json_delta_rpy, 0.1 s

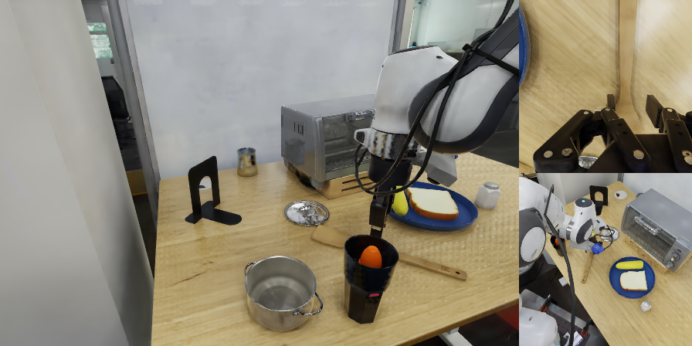R 481 38 62, 0 0 -100, -23 97 0, 43. Camera 304 548 417, 66 -63 -42, -70 -72 -3

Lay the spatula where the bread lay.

{"arm": {"position": {"x": -0.6, "y": -0.1, "z": -5.2}, "rotation": {"roll": 0.0, "pitch": -0.1, "yaw": 0.5}}}
